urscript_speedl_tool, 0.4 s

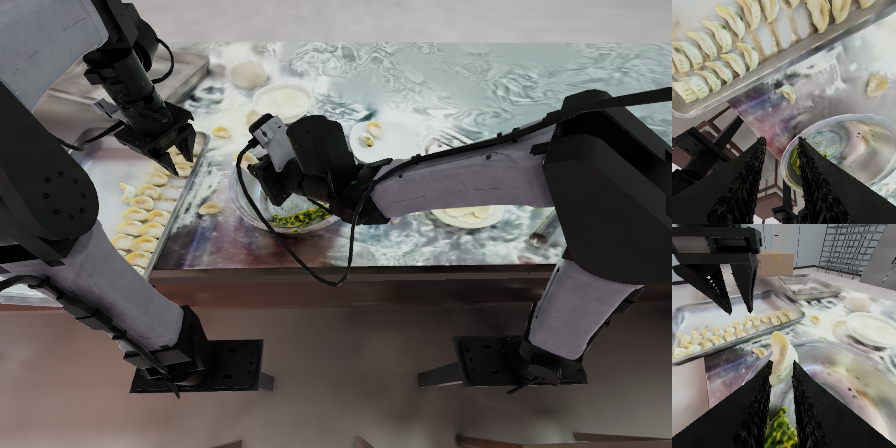R -144 378 372, -79 32 52, 55 0 83, 22. L -285 371 371, -1 100 1, 49 -1 87, 36. Camera 541, 1 84 54, 100 -1 0

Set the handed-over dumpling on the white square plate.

speedl(in_tool([-0.010, 0.117, -0.019, -0.14, -0.13, 0.07]), a=5) # right
rq_move(197) # right
speedl(in_tool([0.059, -0.016, 0.020, 0.00, -0.01, 0.18]), a=5) # left
rq_move(155) # left
